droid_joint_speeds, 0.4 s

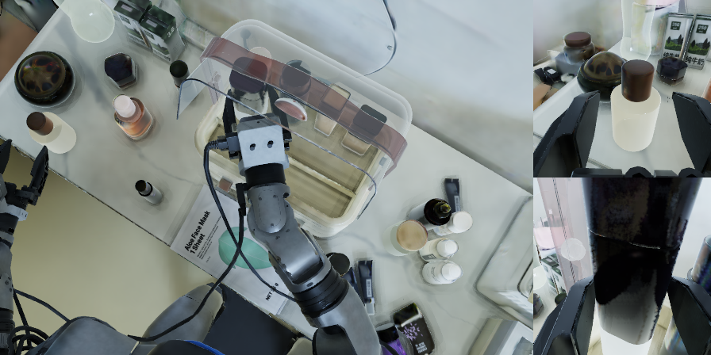R joints -68 -1 43 9 43 23 -26, 357 168 226, 73 68 -7, 68 -73 1, 47. L joints 36 30 44 1 -51 -9 -22, 134 435 103, 91 38 -15, 38 -92 1, 52. Camera 164 17 863, 17 11 -98, 54 -84 0

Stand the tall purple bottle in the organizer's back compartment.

[-0.04, 0.12, 0.00, 0.21, 0.01, 0.03, -0.03, 0.56, 0.00, 0.00, 0.00, 0.00, 0.00, 0.00, 0.00, 0.36]
